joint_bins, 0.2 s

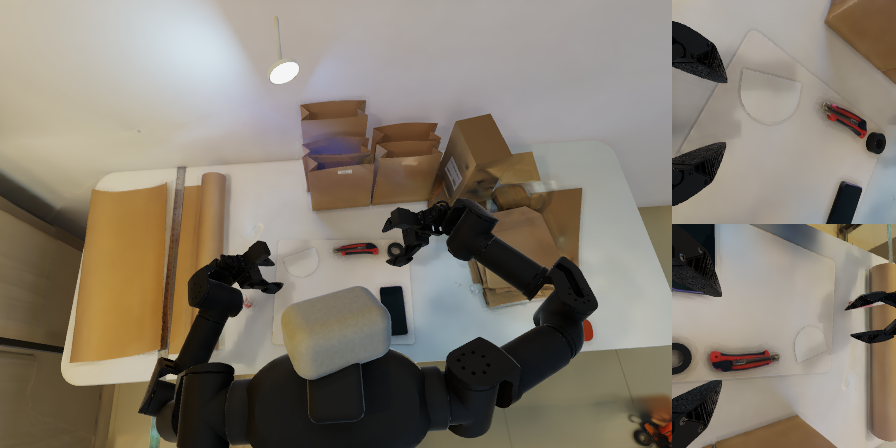R joints -55 -63 69 -106 -27 26 55, 421 -163 163, 0 58 -82, 100 0 0, 92. L joints 0 33 -14 -117 -22 50 -72, 382 176 78, 16 -52 -84, -92 -38 6, 70. Camera 19 -11 1317, 39 -1 -92, -6 -100 -2

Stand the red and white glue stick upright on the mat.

128 128 128 128 128 128 128 255 160 134 167 103 136 121 122 192
